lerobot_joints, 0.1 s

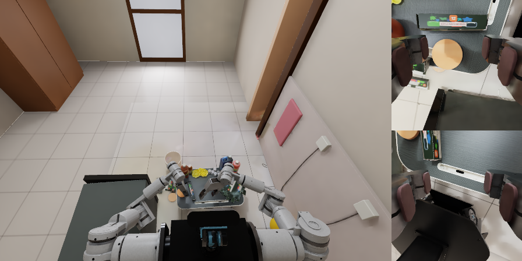R joints 144 -85 19 81 61 -84 -128, 424 -70 125, -7 26 -96, 23 -94 -26, 101. L joints -116 -95 143 -88 -22 98 18, 487 108 119, 4 -17 -98, -97 -22 0, 101. Camera -86 66 1549, 65 -3 -76, -3 -100 2
{"right_j1.pos": 144.0, "right_j2.pos": -85.0, "right_j3.pos": 18.6, "right_j4.pos": 81.1, "right_j5.pos": 61.5, "right_j6.pos": -84.0, "right_j7.pos": -128.2, "right_grip.pos": 100, "left_j1.pos": -115.7, "left_j2.pos": -95.0, "left_j3.pos": 143.1, "left_j4.pos": -88.4, "left_j5.pos": -22.2, "left_j6.pos": 97.8, "left_j7.pos": 17.8, "left_grip.pos": 99}

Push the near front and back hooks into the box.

{"done": true}
